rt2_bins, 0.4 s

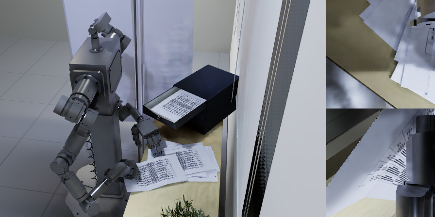R 197 -244 14, 62 14 -77, -71 -33 -63, 0, tips -60 -79 124, -62 -100 125, -33 -84 69, -6 -90 64. L 246 -14 26, -10 -5 -99, 88 -46 -7, 95, tips -60 62 142, -80 167 130, -60 197 128, -11 105 32. Camera 491 -1561 1374, -8 82 -56, 99 10 0

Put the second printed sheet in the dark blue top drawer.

0 126 127 146 128 128 128 255 127 122 120 129 131 125 129 122 146 128 128 128 128 128 128 128 128 128 66 128 128 128 128 128 128 128 128 128 128 128 128
